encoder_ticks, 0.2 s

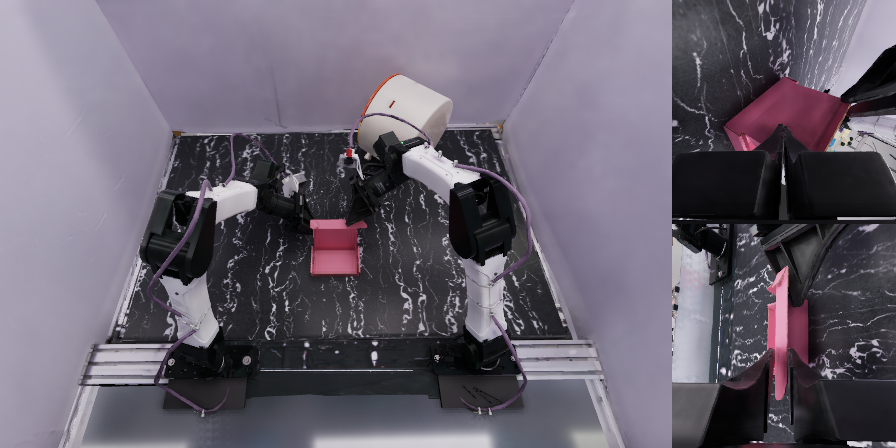R joints 23 125 100 -59 -66 -42, 326 -15 124, -31 85 -42, 81 1 -58, 15. L joints -16 113 69 -24 51 -31, 319 65 74, 2 -81 -58, 5 -58 81, 0. Camera -127 16 856, 51 0 -86, -1 -100 0
2306,3468,3185,1378,1299,1566,15,1862,3332,2835,1777,2626,1699,0

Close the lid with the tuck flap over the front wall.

2307,3438,3156,1416,1310,1580,5,1862,3332,2835,1777,2626,1699,0
